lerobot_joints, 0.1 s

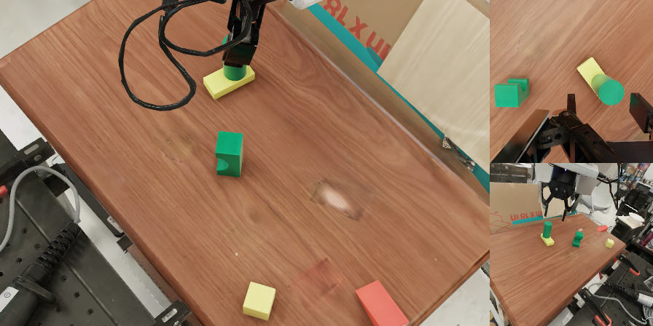R joints -20 31 27 -109 -10 132 55, 595 80 109, -12 12 -98, 69 72 1, 58. Camera 290 -321 812, 27 34 -90, 78 -62 0
{"j1.pos": -20.2, "j2.pos": 31.4, "j3.pos": 27.0, "j4.pos": -109.4, "j5.pos": -10.3, "j6.pos": 131.9, "j7.pos": 55.2, "grip.pos": 66}

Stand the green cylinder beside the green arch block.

{"j1.pos": -16.3, "j2.pos": 28.4, "j3.pos": 24.6, "j4.pos": -113.7, "j5.pos": -15.2, "j6.pos": 137.6, "j7.pos": 61.6, "grip.pos": 66}
